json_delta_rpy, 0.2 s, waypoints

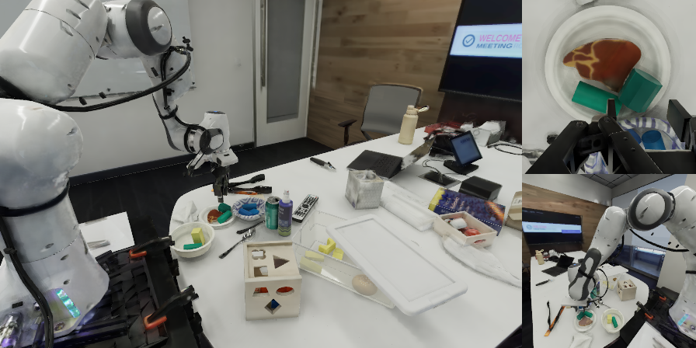R 488 367 83, 0 -1 -100, 64 77 -1, 52. Camera 138 -520 655, 46 77 -45, 86 -51 0

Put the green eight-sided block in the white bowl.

{"arm": {"position": {"x": 3.2, "y": 5.0, "z": -12.2}, "rotation": {"roll": 0.1, "pitch": -0.1, "yaw": -13.4}, "grip": 0.61}}
